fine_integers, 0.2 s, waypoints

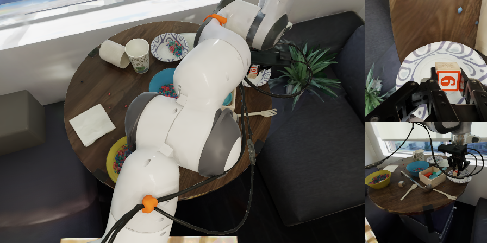R 650 -358 69, -3 -1 -100, 12 99 -2, 30. Camera 51 -113 861, 45 1 -89, 1 -100 0
65044,-35848,6864,-1824,-31075,216,3034

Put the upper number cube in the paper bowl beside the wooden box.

66345,-35946,3625,-1376,-31346,23,43
